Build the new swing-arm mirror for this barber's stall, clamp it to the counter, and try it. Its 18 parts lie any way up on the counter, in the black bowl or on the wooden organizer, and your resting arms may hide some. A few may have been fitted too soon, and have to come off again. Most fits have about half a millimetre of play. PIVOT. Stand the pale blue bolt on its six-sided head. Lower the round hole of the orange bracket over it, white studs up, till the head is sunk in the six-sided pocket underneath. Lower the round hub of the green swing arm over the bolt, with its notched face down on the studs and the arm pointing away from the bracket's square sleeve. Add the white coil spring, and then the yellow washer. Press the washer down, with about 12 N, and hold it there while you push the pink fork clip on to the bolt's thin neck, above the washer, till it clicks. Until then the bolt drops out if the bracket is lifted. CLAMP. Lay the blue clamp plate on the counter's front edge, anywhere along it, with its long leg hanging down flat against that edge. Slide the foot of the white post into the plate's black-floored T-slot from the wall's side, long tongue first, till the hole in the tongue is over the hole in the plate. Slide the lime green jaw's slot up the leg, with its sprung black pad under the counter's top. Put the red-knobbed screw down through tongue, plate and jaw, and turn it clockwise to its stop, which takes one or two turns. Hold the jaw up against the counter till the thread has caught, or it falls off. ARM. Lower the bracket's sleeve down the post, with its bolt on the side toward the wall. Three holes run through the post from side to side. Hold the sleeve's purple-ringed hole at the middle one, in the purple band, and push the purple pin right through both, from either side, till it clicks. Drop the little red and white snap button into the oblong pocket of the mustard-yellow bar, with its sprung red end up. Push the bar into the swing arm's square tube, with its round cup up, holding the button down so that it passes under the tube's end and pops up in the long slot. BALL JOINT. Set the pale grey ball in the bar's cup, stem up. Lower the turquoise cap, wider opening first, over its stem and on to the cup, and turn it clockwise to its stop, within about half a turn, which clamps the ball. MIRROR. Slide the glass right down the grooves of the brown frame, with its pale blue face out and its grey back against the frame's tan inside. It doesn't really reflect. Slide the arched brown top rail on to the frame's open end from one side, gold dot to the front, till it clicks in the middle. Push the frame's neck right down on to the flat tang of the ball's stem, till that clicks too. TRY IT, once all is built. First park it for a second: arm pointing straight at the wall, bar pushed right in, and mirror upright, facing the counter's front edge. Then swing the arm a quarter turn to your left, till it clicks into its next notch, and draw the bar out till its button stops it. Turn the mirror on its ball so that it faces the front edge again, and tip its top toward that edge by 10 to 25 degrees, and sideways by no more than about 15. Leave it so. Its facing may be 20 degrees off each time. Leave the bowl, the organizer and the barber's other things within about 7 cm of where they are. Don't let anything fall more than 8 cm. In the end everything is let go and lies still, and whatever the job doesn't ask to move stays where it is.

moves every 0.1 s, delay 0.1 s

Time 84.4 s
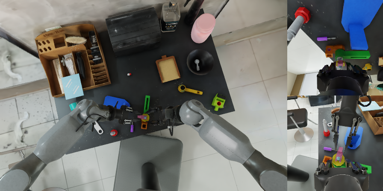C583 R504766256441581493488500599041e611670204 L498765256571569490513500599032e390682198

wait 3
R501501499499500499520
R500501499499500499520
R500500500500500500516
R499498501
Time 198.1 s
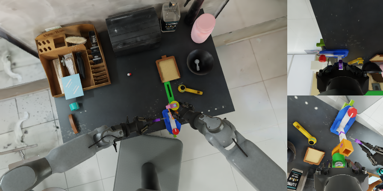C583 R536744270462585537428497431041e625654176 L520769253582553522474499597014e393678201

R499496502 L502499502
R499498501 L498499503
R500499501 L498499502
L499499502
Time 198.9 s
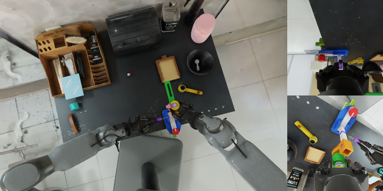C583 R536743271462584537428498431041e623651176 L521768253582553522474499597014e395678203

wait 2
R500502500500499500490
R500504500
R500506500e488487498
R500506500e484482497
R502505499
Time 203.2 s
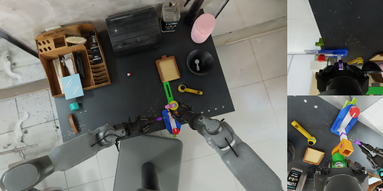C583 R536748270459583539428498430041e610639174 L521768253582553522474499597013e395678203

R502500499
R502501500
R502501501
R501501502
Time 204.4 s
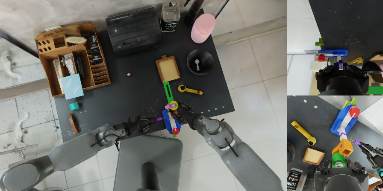C583 R536748270459583539428498430041e610639174 L521768253582553522474499597013e395678203

R503500499
R503501500
R503501502
R501501503
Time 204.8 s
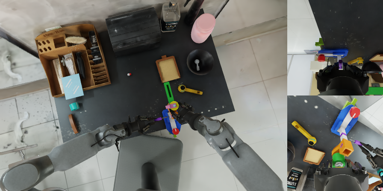C583 R536748271459582539429498430041e610639173 L521768253582553522474499597013e395678203

R499501504e494498503
R499501501e495497501
R499500499
hold
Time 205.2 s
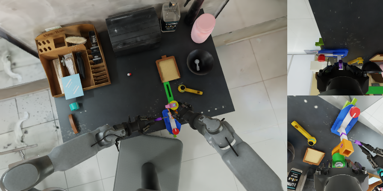C583 R536748271459583539428498430041e609638174 L521768253582553522474499597014e395678203

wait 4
R500501500
R500502500
R500503500
R500505500
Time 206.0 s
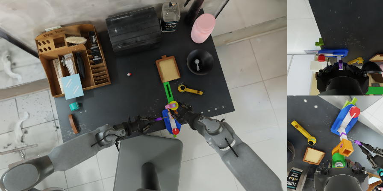C583 R536748271459582539428498430041e609638174 L521768253582553522474499597014e395678203

R500507500
R501507500
R500500500
R500500500
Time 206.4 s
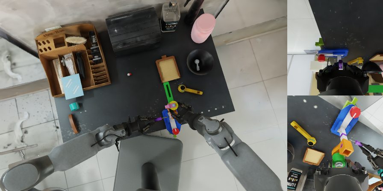C583 R536750271459582539428498430041e609638174 L521768253582553522474499597014e395678203

hold
hold
hold
R500499500
R501499500499501500490
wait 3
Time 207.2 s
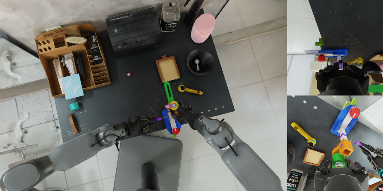C583 R536749271459583539428497431041e609638174 L521768253582553522474499597014e395678203

hold
R500501500
R500503500
R500504500
R500506500
R500507500
R500508499
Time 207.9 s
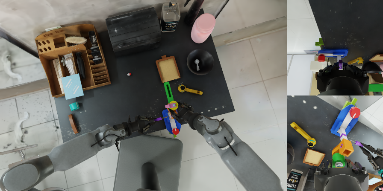C583 R536751271459583539428497431041e609639175 L521768253582553522474499597014e395678203

R500507499
R500500500
R500500500
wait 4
R499501500501500501490
R499501499
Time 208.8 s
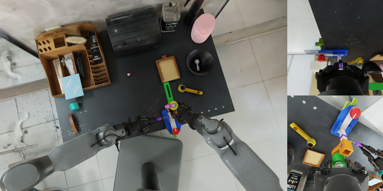C583 R536751271459582539428497431041e609639175 L521768253582553522474499597014e395678203

R501501498
R502501498
R502501499
R502501500
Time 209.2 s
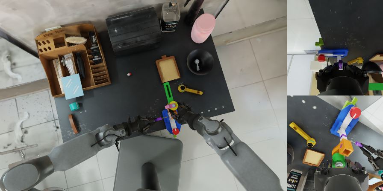C583 R536751271459582540428497431041e610639175 L521768253582553522474499597014e395678203

R502501501
R502501502
R501501503
R499500502
R498500501
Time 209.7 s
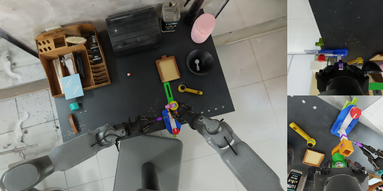C583 R536752271459582539428497431041e610639175 L521768253582553522474499597014e395678203

R498500500
R497499499
R499499498
R500499496
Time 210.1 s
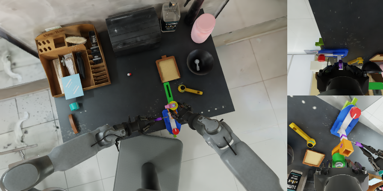C583 R536752271459582540428497431041e610639175 L521768253582553522474499597014e395678203

R502499497
R503500499
R503501501
R503501502
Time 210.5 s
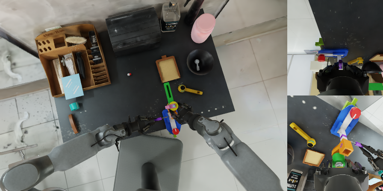C583 R536751270459582540428498431041e610639175 L521768253582553522474499597014e395678203

R501501503
R500501503
R499500501
R499499499
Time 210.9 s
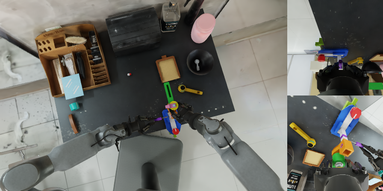C583 R536752271459582539428497431041e610639175 L521768253582553522474499597014e395678203

hold
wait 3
R500502500
R500504500
R500504500
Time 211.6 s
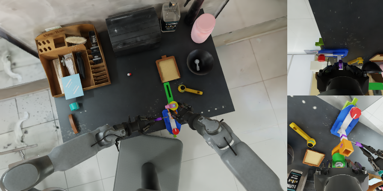C583 R536752271459582540428497431041e610639175 L521768253582553522474499597014e395678203

R500505500
R500506500
R500507500
R500500500
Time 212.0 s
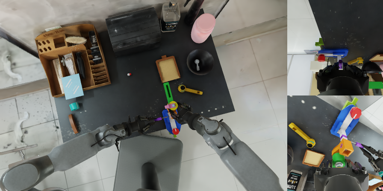C583 R536753271459582540428497431041e610640176 L521768253582553522474499597014e395678203

R500500500
hold
hold
hold
R500500500
R501499500
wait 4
R501501500
R501504500
R501506500
R500506500
R500504500
R500503500
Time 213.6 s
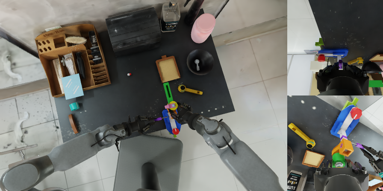C583 R536754271459582540428497431041e610640176 L521768253582553522474499597014e395678203

R501502500
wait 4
R500502499
R500503499
R500504499
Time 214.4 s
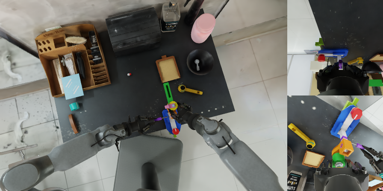C583 R536755271459582540428497431041e610640177 L521768253582553522474499597014e395678203

R500505500
R500505500
R500505499
R500505499
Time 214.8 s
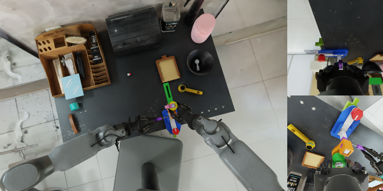C583 R536756271459582540428497431041e610641178 L521768253582553522474499597014e395678203

R500506499
R500506500
R500506500
R500505500
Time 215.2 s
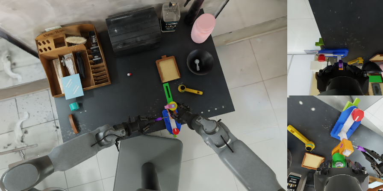C583 R536759271459582540428497431041e610642179 L521768253582553522474499597014e395678203

R500505500
R500505500
R500506500
R500505499
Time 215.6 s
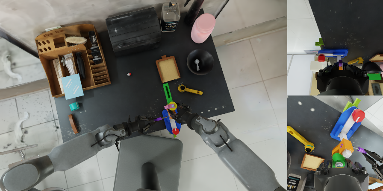C583 R536761271459582540428497431041e610642180 L521768253582553522474499597014e395678203

R500505499
R500505500
R500506500
R500506500
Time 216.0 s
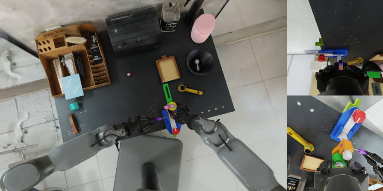C583 R536762271459582540428497431041e610643181 L521768253582553522474499597014e395678203

R500505500
R500500500
hold
R500500499
R501500499
hold
R501501499 L501500500
R501502499499501500490 L502500500
R501504500 L503500501499500500490
R501505500 L504500500
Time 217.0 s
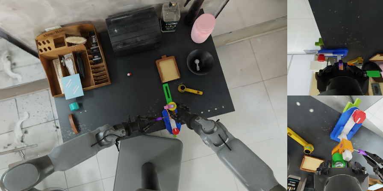C583 R536763271459582540427497431041e610643181 L521768254582553523474499597014e395678204

R501506500 L504500500
R501507500 L504501500499500500490
R501507500 L503501500
R501507499
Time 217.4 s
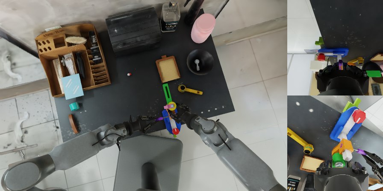C583 R536763271458582540427497431041e610643181 L523768254582553522474500597014e396678205

R501507499
R501507499
R501507499
R501507499
R502507499
R502507499
R501507499
R501507499
R501502500
R500497500500500500490
R500498500498500498490
R500499499495500495490
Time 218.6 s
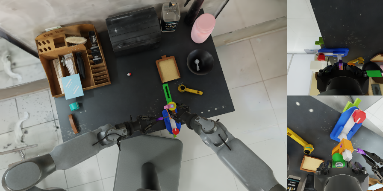C583 R536763271459583539427497432041e608643182 L523768254582554522474500597014e396677205

R500500499492499493490
R500500499491499492490
R499500500492500492490
R499501500493499492490
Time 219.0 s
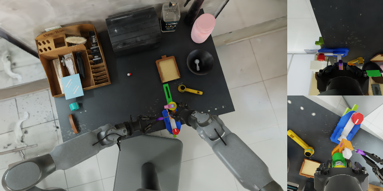C583 R537763270468590529427496432041e602640184 L523768254582554522474500597014e396677205

R499501500496499496490
R499502500
R500502500501500501490
R499502500502500503490
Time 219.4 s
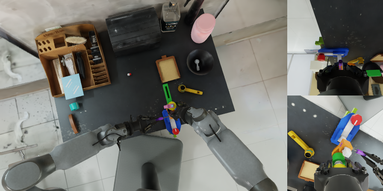C583 R536763270471592527427497431041e598640186 L523768254582554522474500597014e396677205

R500502500
R500502499
hold
hold
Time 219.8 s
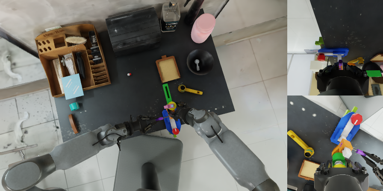C583 R536763270469591528427497431041e600640185 L523768254582554522474500597014e396677205

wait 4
R500500500501501501490
R501499500
R501500499
R500501500
R500503500
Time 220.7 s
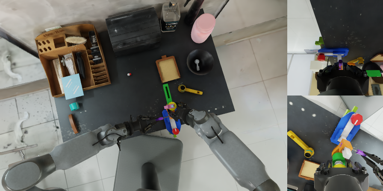C583 R536763270469591529427497432041e600640185 L523768254582554522474500597014e396677205

R500504500
R500504500
R500504500
R500502499
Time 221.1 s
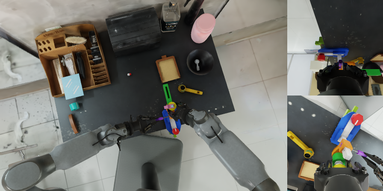C583 R536765270469591529427497432041e600641186 L523768254582554522474500597014e396677205

hold
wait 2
L501500501
L502500501499501500490
L503500502
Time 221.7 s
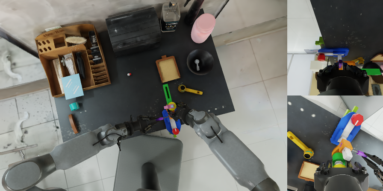C583 R536765270469591529427497432041e600641186 L523768254582554521474501597014e397677205

L503500502
L503500501
L504500501
L504500502
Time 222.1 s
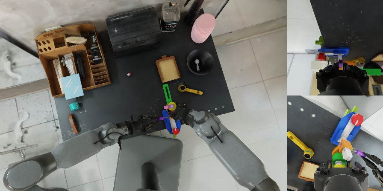C583 R536765270469591529427497432041e600641186 L525768254582554521475501597014e398677207

L504500502
L504499502
L504499502
L502500501
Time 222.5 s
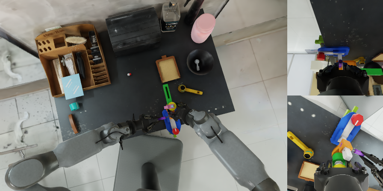C583 R536765270469591529427497432041e600641186 L526768255582554521475501597014e399677208

L503500502
L504500502
L504500502
L504500502
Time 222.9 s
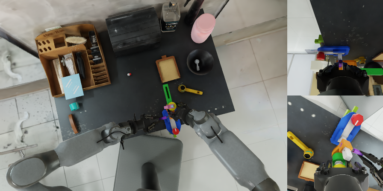C583 R536765270469591529427497432041e600641186 L527768255582554521475501597014e400677209

L504500502
L505500502
L503500502
L503500502
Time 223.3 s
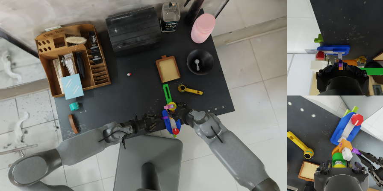C583 R537765270469591529427497432041e600641186 L529768255582554521475501597014e402677211

L503500502
L504500502
L504500502
L504500502
